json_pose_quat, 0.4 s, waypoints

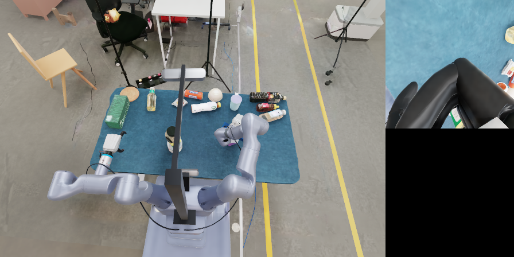R 446 -296 182, 18 29 -94, 85 -52 0, 88, tips -24 77 134, -36 152 141, -32 79 89, -45 82 71, -59 81 57. L 328 380 198, 41 -28 -87, 87 -16 46, 91, tips -1 76 137, 13 155 144, 18 81 91, 33 83 75, 50 82 65. Camera -190 -37 1274, 50 0 -87, 0 -100 0
{"right": {"position": [0.446, -0.296, 0.182], "rotation": [0.083, -0.858, -0.483, -0.152], "gripper": 0.088, "thumb": [-0.024, 0.077, 0.134], "index": [-0.036, 0.152, 0.141], "middle": [-0.032, 0.079, 0.089], "ring": [-0.045, 0.082, 0.071], "little": [-0.059, 0.081, 0.057]}, "left": {"position": [0.328, 0.380, 0.198], "rotation": [0.245, 0.756, 0.602, 0.073], "gripper": 0.091, "thumb": [-0.001, 0.076, 0.137], "index": [0.013, 0.155, 0.144], "middle": [0.018, 0.081, 0.091], "ring": [0.033, 0.083, 0.075], "little": [0.050, 0.082, 0.065]}}

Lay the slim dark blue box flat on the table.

{"right": {"position": [0.446, -0.295, 0.182], "rotation": [0.084, -0.856, -0.485, -0.156], "gripper": 0.085, "thumb": [-0.024, 0.077, 0.135]}, "left": {"position": [0.324, 0.402, 0.183], "rotation": [0.259, 0.733, 0.624, 0.076], "gripper": 0.097, "thumb": [-0.001, 0.077, 0.137]}}
